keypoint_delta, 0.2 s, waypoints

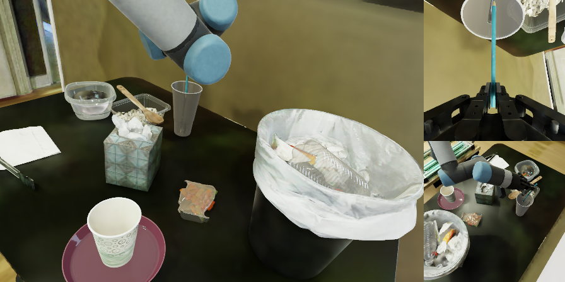R -30 220 812, -19 53 82, -97 0 -23, 7. Camera 507, 8 54 83, 99 -15 0

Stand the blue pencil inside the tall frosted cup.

R500585493496499499508499502
